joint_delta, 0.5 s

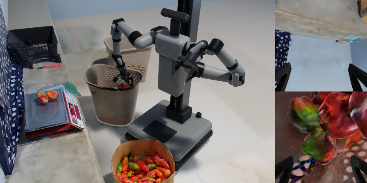R joints 8 104 -67 -96 94 18 -25, -19 -421 348, -17 40 -90, -46 -84 -28, 89. L joints 34 71 113 -142 25 -69 -90, 321 244 835, 77 -1 -64, 3 100 1, 89. Torso joints 280. Base. Camera 1390 904 1594, -62 -55 -56, -66 75 0

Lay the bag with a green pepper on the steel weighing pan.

R541417523549501485533501 B500500500
